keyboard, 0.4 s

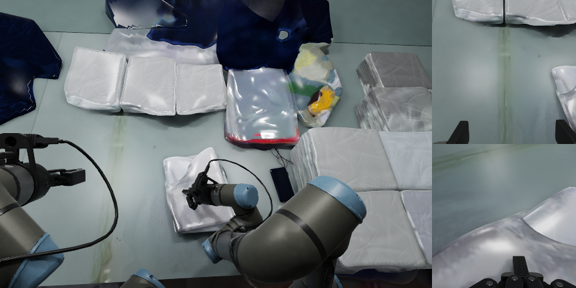R -29 1005 298, -66 71 25, 36 0 93, 0. L -317 616 222, -2 88 48, 100 -1 5, 87. Camera 1051, 8 89 46, 100 -9 0

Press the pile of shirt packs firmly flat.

R> f3
